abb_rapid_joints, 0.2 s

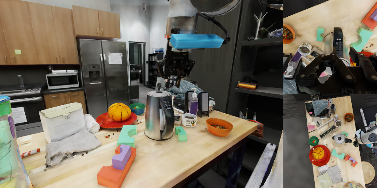R joints 8 -46 9 -156 -2 120 43, 343 79 284, 19 -10 -98, 46 89 0, 38. Camera 58 457 370, 76 -61 -25, -63 -78 -2
MoveAbsJ [8.0,-46.4,9.2,-155.7,-2.1,119.9,43.4], vmax, fine, tool0;
g_MoveTo 37.9;

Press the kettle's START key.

MoveAbsJ [9.1,-46.6,7.8,-154.6,-0.6,117.2,41.4], vmax, fine, tool0;
g_MoveTo 79.3;
